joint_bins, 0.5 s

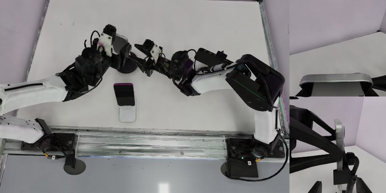R joints 53 120 59 63 -10 -4, 309 72 194, 43 90 3, 90 -43 7, 45. L joints -50 79 39 27 -26 -3, 325 130 235, 90 -39 -21, -41 -91 -6, 71. Camera -143 17 886, 37 2 -93, 3 -100 -1

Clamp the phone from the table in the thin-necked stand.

129 127 128 128 128 127 124 129 128 127 129 129 129 162
